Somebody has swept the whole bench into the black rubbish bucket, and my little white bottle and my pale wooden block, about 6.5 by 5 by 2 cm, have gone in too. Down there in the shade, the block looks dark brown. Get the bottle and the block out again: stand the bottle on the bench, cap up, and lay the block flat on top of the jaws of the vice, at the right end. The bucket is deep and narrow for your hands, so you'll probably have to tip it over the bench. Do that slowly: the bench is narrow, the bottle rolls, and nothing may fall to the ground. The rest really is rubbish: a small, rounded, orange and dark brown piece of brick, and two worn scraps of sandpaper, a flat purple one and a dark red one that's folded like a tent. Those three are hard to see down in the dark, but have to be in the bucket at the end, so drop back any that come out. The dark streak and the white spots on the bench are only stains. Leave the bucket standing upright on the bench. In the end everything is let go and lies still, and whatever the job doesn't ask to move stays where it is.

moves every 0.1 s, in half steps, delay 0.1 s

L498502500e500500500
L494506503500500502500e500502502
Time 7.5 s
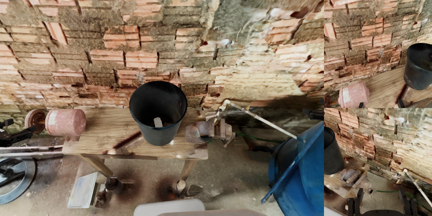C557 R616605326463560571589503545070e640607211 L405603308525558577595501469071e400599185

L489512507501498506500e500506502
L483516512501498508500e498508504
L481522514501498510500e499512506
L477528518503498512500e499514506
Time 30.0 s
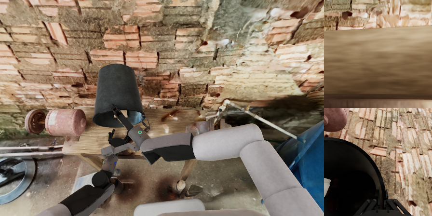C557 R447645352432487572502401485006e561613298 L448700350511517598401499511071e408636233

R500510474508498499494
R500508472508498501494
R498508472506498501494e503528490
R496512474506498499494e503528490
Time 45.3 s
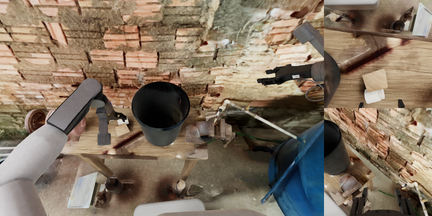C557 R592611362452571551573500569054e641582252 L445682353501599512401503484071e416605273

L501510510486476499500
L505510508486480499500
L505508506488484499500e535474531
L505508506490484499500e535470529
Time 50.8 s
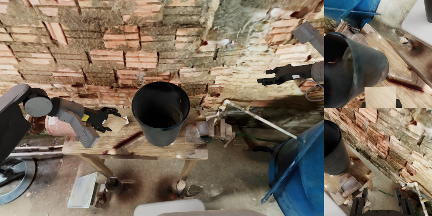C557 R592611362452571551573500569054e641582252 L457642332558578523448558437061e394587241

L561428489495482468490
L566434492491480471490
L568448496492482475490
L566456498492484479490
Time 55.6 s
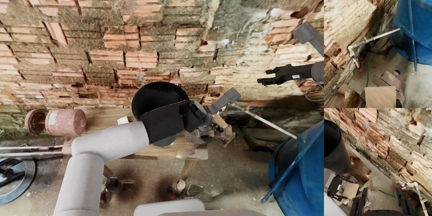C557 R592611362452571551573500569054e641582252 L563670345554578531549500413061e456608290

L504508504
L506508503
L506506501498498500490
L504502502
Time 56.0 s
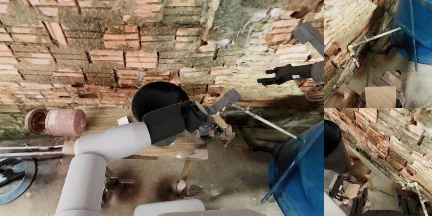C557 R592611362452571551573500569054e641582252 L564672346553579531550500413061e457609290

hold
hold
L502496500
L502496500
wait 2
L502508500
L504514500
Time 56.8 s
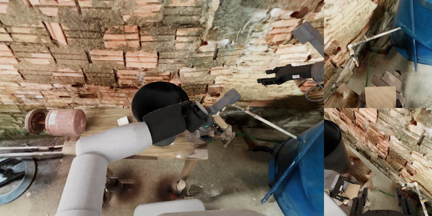C557 R592611362452571551573500569054e641582252 L565672346553579531550500414061e458609290

L502518500
L502514498
L502512500
L502512500
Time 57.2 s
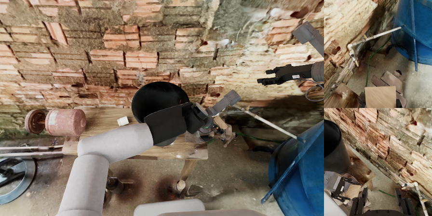C557 R592611362452571551573500569054e641582252 L565674346553579531550500414061e459610290

L500512498
L500514498
L502514500
L502510498
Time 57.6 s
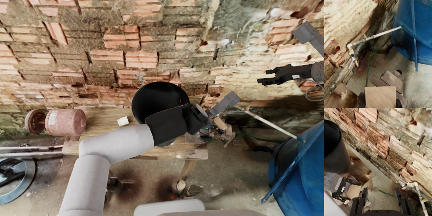C557 R592611362452571551573500569054e641582252 L565677346553579531550500414061e459611290

L500504498500502500514
L500502500500502500510
L500502500500500500509
hold
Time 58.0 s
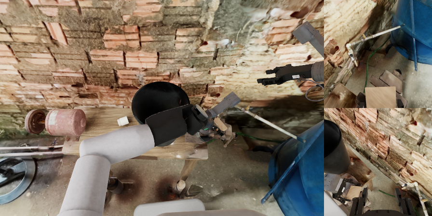C557 R592611362452571551573500569054e641582252 L565677346553579530550500413069e459611290

hold
hold
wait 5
L492456497502500498500
L485412493
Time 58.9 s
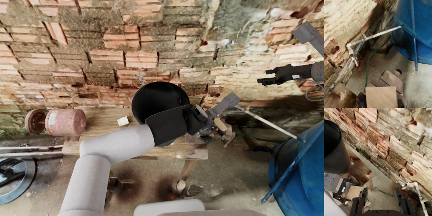C557 R592611362452571551573500569054e641582252 L565675344553579530550499413070e457610290

L467388495507502493500
L455392490509504491500
L437404487509502491500
L435404488511502489500
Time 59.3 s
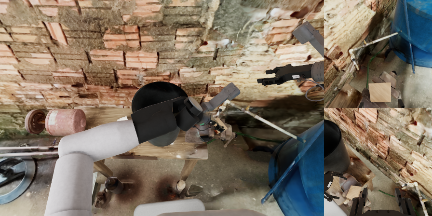C557 R592611362452571551573500569054e641582252 L558657342557576532548500412070e447605289

L431408488509502489500
L429408486509502489500
L425408490511502489500
L423410491511502489500
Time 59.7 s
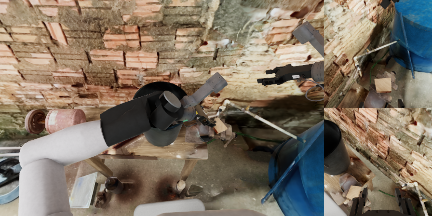C557 R592611362452571551573500569054e641582252 L543637338564568535546502411070e427599282

L421412495511502489500
L419412497509502489500
L418414499509500489500
L416414501511500489500
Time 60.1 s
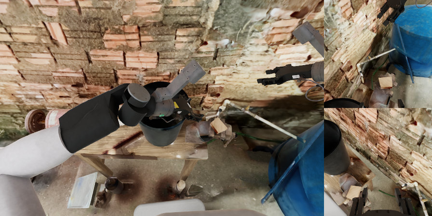C557 R592611362452571551573500569054e641582252 L527620337570560537545503411070e412594271

L414418502511502489500
L410420504511500489500
L408422506511500489500
L408422506509500489500
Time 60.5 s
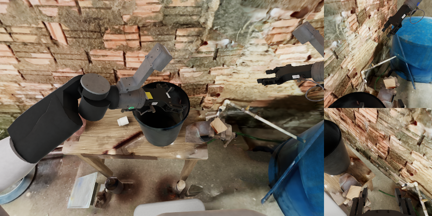C557 R592611362452571551573500569054e641582252 L513607336575553539543505410070e403591259

L407424510509498489500
L405426512509498491500
L403428513509500491500
L403426515509500489500
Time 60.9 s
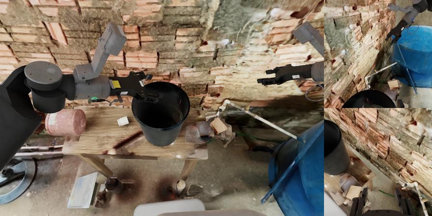C557 R592611362452571551573500569054e641582252 L493591336580544540541507409070e396588247

L439456511505496494500
L477482508
L498496500
hold
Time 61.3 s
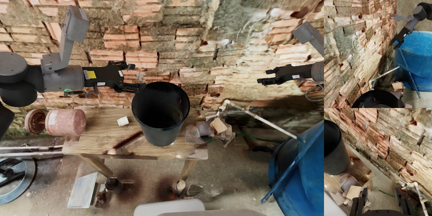C557 R592611362452571551573500569054e641582252 L485585338581541542543508410070e395588243

hold
L495502508e500502502
L483518530504496502500e503508508
L465544557506492503500e505520514
L448574577505490506500e508530519
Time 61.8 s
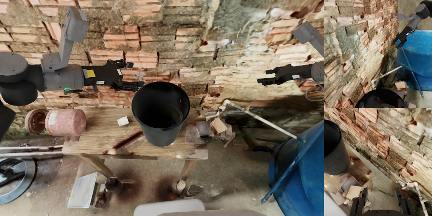C557 R592611362452571551573500569054e641582252 L483587342580541545544511411070e395589244

L433604588503490510500e510538523
L421636589501488514500e512548523
L413668580498488518500e514556521
L407698562494490521500e516562517
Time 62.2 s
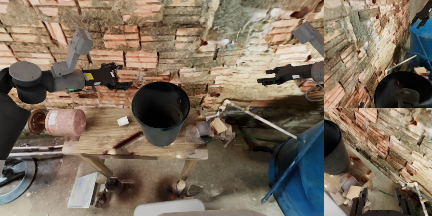C557 R592611362452571551573500569054e641582252 L468610360572546553549520415070e397597248

L407720536490494523500e517568511
L410732508486498527500e518568504
L418728481482500526500e518566498
L428712460480502522500e517560492
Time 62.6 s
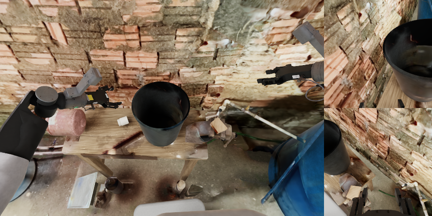C557 R592611362452571551573500569054e641582252 L449653366559562552547525416070e400609250

L439682447482504520500e515550491
L455638450485504515500e511536489
L475582466491502509500e507522493
L491534485e504510498
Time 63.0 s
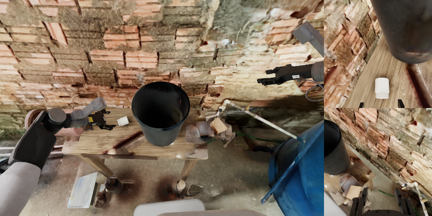C557 R592611362452571551573500569054e641582252 L438687356551575542542522412070e403618248

L498508496
hold
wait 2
L515516511498502500500
L532528523498504498500
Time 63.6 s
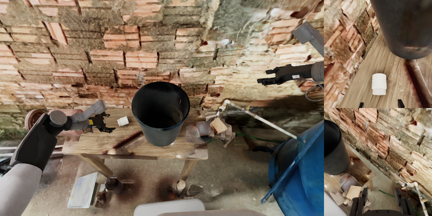C557 R592611362452571551573500569054e641582252 L438688356551575542542521412070e404620249

L543532528500506498500
L534530527
L522520518
L517518515500502500500
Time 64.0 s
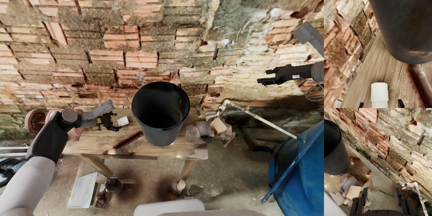C557 R592611362452571551573500569054e641582252 L445694361553575540539520410070e409623256

L513520513
L515518511
L509512509
L505510508
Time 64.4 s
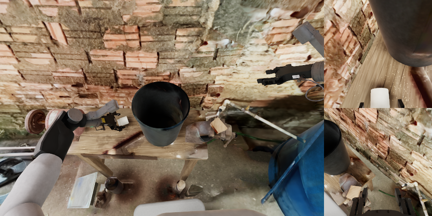C557 R592611362452571551573500569054e641582252 L448698363553575539538520410070e412625258

L505510506
L504510504
L502510504
L502512504
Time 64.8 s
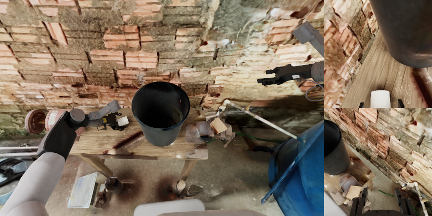C557 R592611362452571551573500569054e641582252 L449699364553575540538520410070e414626260

L502512504
L502508504
L500504502500500500460
L500502502500500500460
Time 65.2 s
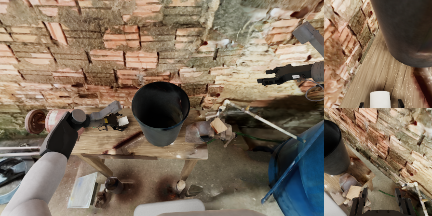C557 R592611362452571551573500569054e641582252 L449701365553575539538520410064e415626261

L500500500500500502460
L500500500500500502460
L500500500500502500460
L498500500500500500460
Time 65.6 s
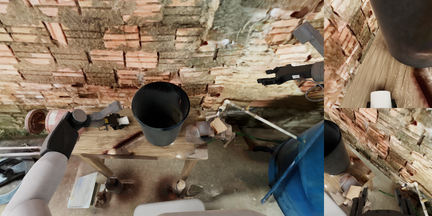C557 R592611362452571551573500569054e641582252 L449701365553575539538520410042e415626261

hold
hold
hold
hold
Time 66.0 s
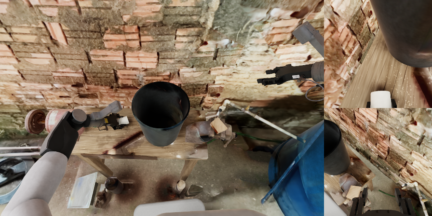C557 R592611362452571551573500569054e641582252 L449701365553575539538520410042e415626260

L494478497502504504490
L489456493505506508490
L479456488512512517490
L472470482514518523490
L474482478514520527490
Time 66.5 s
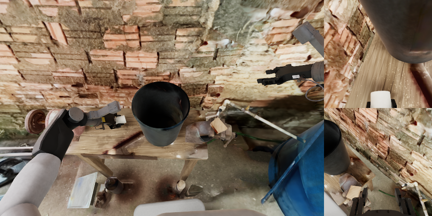C557 R592611362452571551573500569054e641582252 L445695362548578540528530409042e409622256

L478486480517520529490
L488490479515520531490
L492494479513520531490
L498494482513520531490
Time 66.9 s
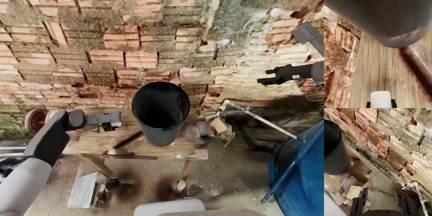C557 R592611362452571551573500569054e641582252 L441693358537583542509542410042e405619252

L499496484513518531490
L505498486513520531490
L505500490511520531490
L505500494511520529490
